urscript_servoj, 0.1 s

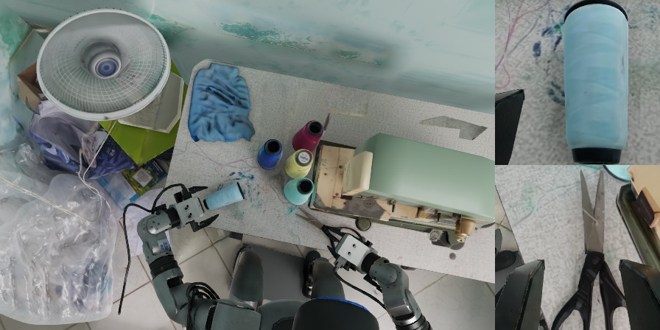R joints -2 -41 21 -41 2 45 42, 183 -70 98, 29 62 -73, 93 -35 6, 36. L joints -1 39 30 29 -3 -21 -78, 209 260 67, 52 -66 -54, -81 -57 -9, 72. Camera 170 154 1052, 16 3 -99, 22 -98 0
servoj([-0.0371, -0.7150, 0.3626, -0.7239, 0.0433, 0.7865, 0.7274]) # right
rq_move(143) # right
servoj([-0.0231, 0.6793, 0.5181, 0.5032, -0.0603, -0.3685, -1.3686]) # left
rq_move(30) # left

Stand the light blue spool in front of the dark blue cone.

servoj([-0.0188, -0.7340, 0.3260, -0.7712, 0.0623, 0.8182, 0.7419]) # right
rq_move(142) # right
servoj([-0.0243, 0.6834, 0.5212, 0.4875, -0.0684, -0.3650, -1.3711]) # left
rq_move(32) # left
